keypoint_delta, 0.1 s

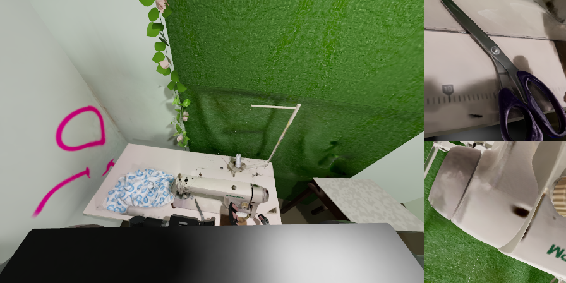R 231 850 216, -5 85 52, -74 -38 55, 100, tips -32 88 165, 24 193 213, 21 219 189, 21 238 158. L -87 908 126, 40 68 -61, -81 -5 -59, 88, tips -26 -96 160, 3 -188 192, -3 -212 168, -4 -229 137. Base. Camera 972, 0 76 65, 100 0 0

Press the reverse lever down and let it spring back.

R500505500498498502504502497t500500500m500500500r501500500 L500500500504500503497500498t501500499m501499500
